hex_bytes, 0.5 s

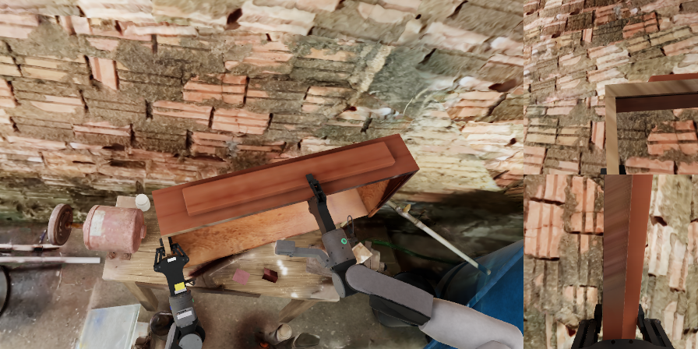R 227 826 439, -32 -3 95, -1 -100 -3, 40. L -126 941 309, -30 -47 83, 94 1 34, 14. Camera 1179, 11 87 48, 99 -13 0

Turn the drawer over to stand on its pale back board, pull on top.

7FD80D8037D57EE7FF01A7E57F07F58057F18061B4
